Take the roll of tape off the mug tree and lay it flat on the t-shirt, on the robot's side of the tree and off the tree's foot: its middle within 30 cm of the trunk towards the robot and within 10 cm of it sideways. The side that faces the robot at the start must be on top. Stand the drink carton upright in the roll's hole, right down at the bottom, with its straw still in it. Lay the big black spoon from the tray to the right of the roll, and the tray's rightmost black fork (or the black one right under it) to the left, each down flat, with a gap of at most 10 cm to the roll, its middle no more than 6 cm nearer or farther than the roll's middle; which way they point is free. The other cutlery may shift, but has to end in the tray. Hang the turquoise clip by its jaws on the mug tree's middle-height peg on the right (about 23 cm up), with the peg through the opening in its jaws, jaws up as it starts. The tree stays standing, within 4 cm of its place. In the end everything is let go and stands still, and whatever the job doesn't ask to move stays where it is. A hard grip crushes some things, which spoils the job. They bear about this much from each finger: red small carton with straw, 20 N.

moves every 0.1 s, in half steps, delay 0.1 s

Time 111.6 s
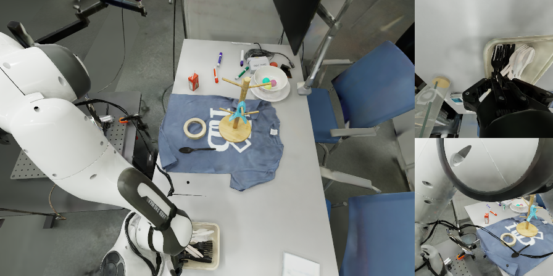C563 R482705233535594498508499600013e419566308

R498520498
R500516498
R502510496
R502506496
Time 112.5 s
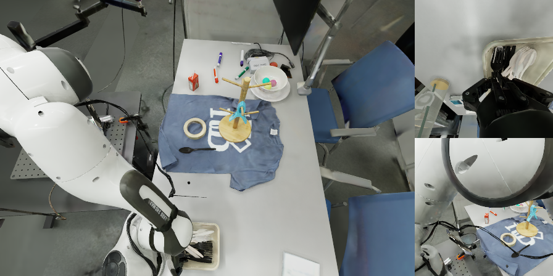C563 R482707233535594498508499600013e419567307

hold
hold
hold
hold
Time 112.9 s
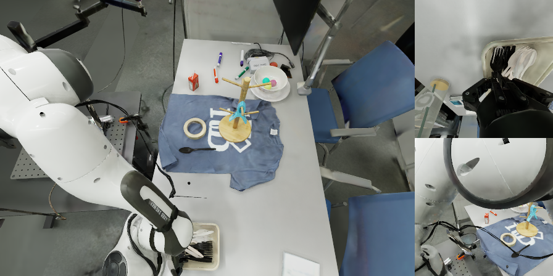C563 R482707233535594498508499600013e419567307

hold
hold
R500500500500500500488
R498500500500500500488
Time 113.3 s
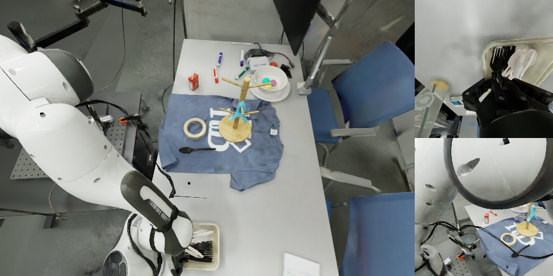C563 R482707233535594498508499600012e419567307

R500500500500500500489
hold
hold
hold
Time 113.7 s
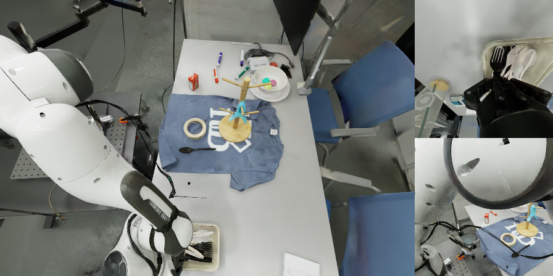C563 R482707233535594498508499600004e419567307

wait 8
R500500504
R501502508
R501502512
R499502514
R497500514
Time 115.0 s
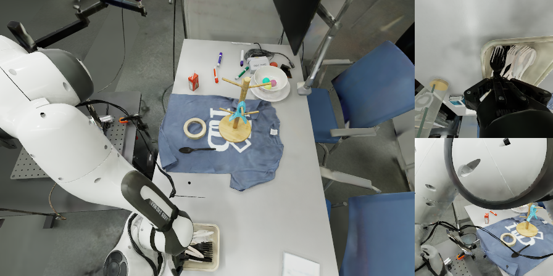C563 R482708233535594498508499600004e420567307

R496500517
R495500515
R493500515
R493498513
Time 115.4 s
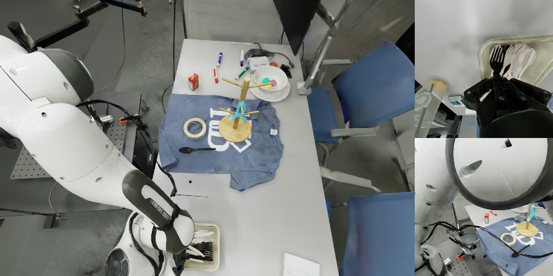C563 R483708234535594498508499600004e420568307

R491498511
R491498511
R491498511
R491498511
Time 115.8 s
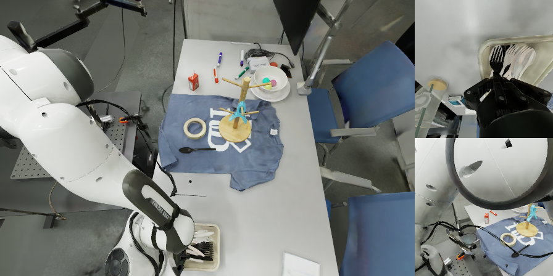C563 R483708234535594498508499600004e420568307

R495496511
R497494508
R497494508
R497494506
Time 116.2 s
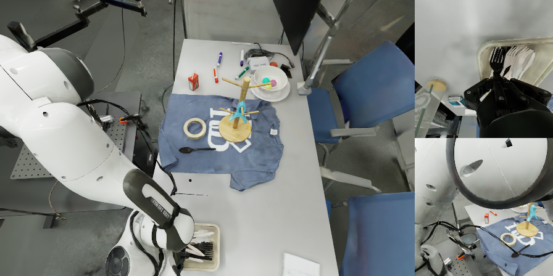C563 R482708235535594498508499600004e420567307

R496496504
R498496502
hold
hold
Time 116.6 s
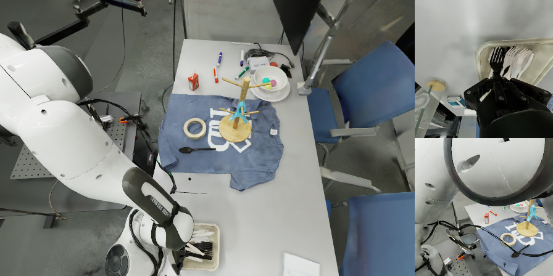C563 R482708236534594498508499600004e419567308

R502498498
R502498496
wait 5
R502494498
R502486498
R502480500
R502476502
R500482504
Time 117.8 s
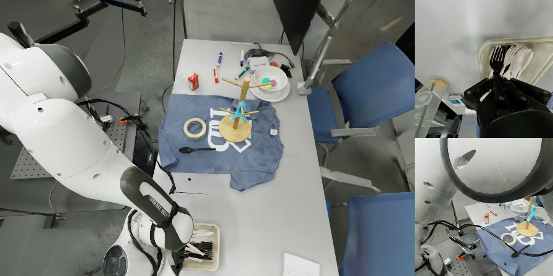C563 R482706235535594498508499600004e419566308

R497490506
R495498507
R493502509
R493502507
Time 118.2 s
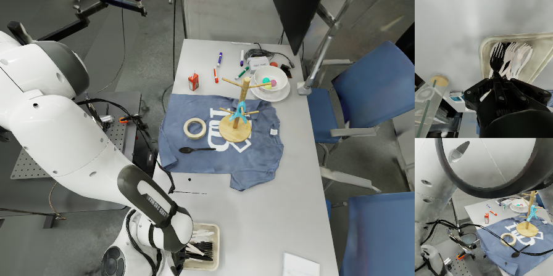C563 R483704235536593498508499600004e419565309

R493502507
R495502507
R496500504
hold
hold
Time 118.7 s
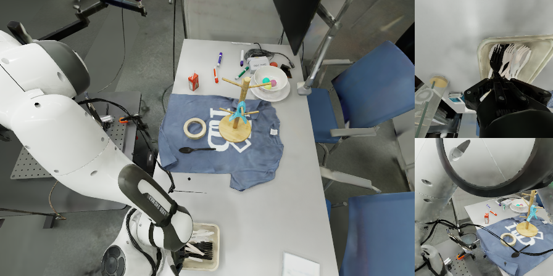C563 R482704236535594498508499600004e419565309

hold
hold
hold
hold
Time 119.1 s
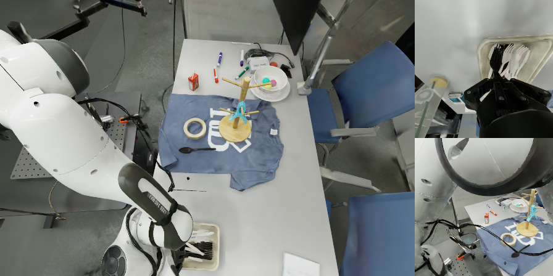C563 R482704236535594498508499600004e419564309

hold
R500488500
R500474500
R500462500
R500452502
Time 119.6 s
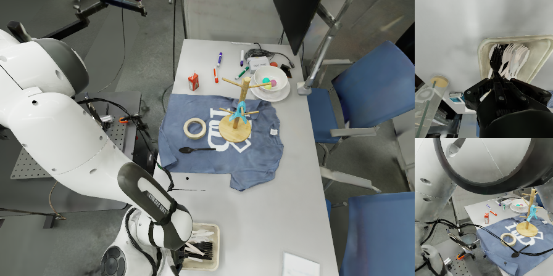C563 R482702235534594498508499600004e418563310

R500450502
R500450504
R498466504
R498482504
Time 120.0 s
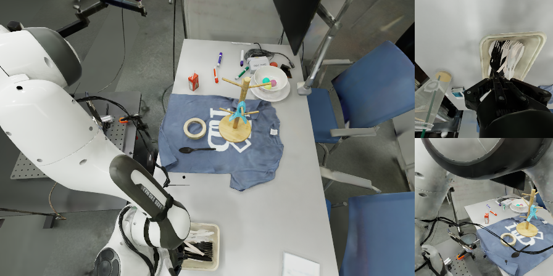C563 R482696235535594498508499600004e416560312

R498496504
hold
hold
hold
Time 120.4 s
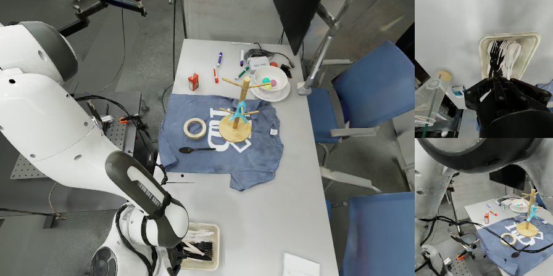C563 R481694236535594499508498600004e415558313

R504500496
R504500496
R502500496
R502500496
R502500496
R504500496
R504500496
R504500496
R504500496
R504500496
R502502496
R502502496
hold
hold
hold
R500504498
R500504498
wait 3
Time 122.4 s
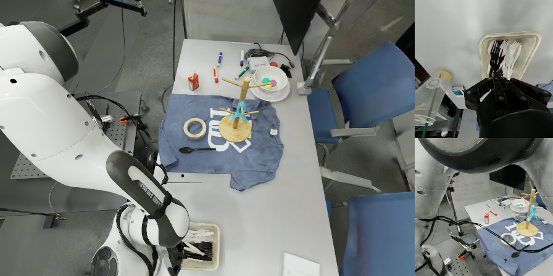C563 R482694236535594498508499600003e415558313

hold
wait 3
R497482528
R496466557
R495464587498498502497
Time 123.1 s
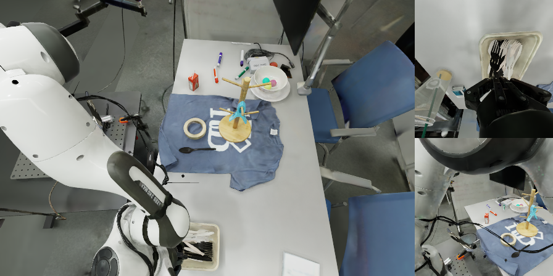C563 R482694236534594498508499600003e416558314

R489464612499496506497
R485468626499496508497
R479472603501496506497
R476478599501496506497
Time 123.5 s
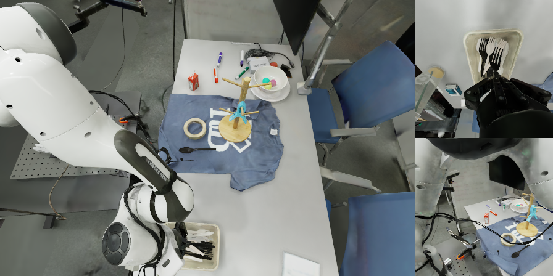C563 R484692248532595497507501600003e415554319

R472482595501494508497
R471484604501494510497
R475484587501496508497
R477484593499496506497
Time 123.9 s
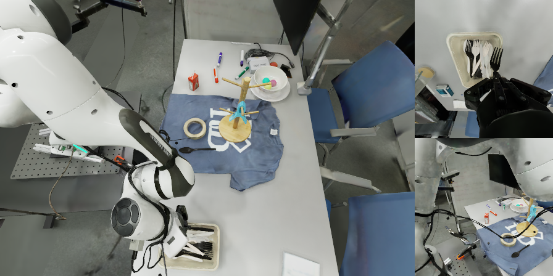C563 R484691260528596497505501600003e414550326

R476484597499494506497
R475484607499494508497
R475484589501496506497
R475482591501496506497
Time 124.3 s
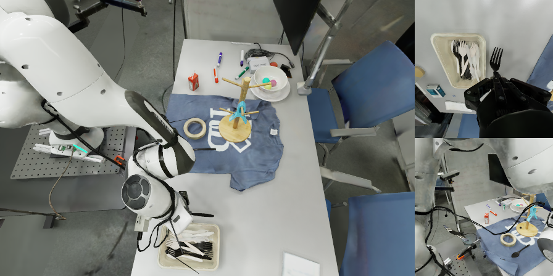C563 R484692274524597497502503600003e413548332

R473482593501494508497
R472482601501494508497
R475482585501494506497
R475484591501494506497
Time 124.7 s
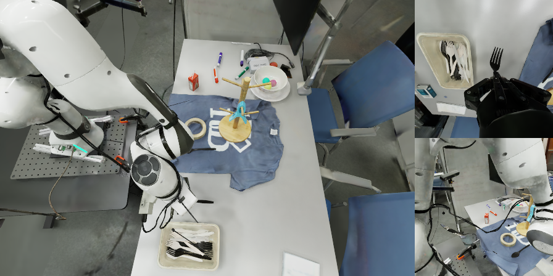C563 R484691284520598497500503600003e412546338

R473484593501494506497
R472484599501494508497
R474484583501496506497
R475484587501496506497
